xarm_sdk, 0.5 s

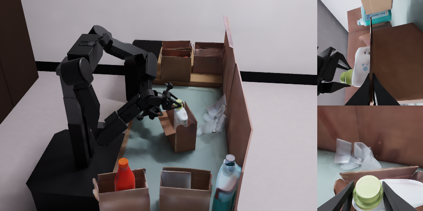R 494 -58 189, 91 24 -35, 26 -97 0, 45. L 398 -47 93, 69 -71 10, 21 8 -97, 2. Camera 542 -1551 1193, -9 82 -56, 99 10 0
right.set_servo_cartesian([494.1, -58.1, 188.5, -179.3, -69.7, 14.2])
right.set_gripper_position(384)
left.set_servo_cartesian([398.5, -46.9, 92.9, -84.3, 11.8, -134.6])
left.set_gripper_position(21)

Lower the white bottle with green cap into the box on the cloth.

right.set_servo_cartesian([493.2, -58.0, 128.7, -179.8, -68.9, 14.5])
right.set_gripper_position(0)
left.set_servo_cartesian([398.5, -46.5, 92.0, -84.5, 11.9, -134.4])
left.set_gripper_position(0)
